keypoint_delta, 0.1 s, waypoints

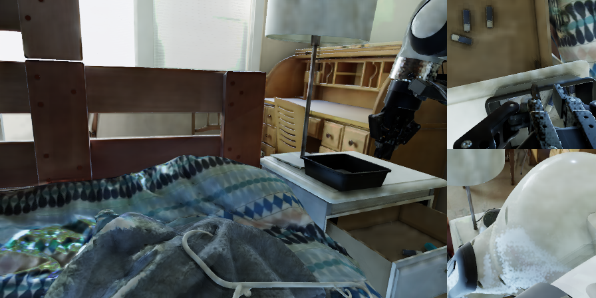R 392 178 704, -16 99 3, -96 -15 -25, 21. Camera 359, 1 25 97, 100 -4 0

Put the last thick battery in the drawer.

R459518540488500496497499498
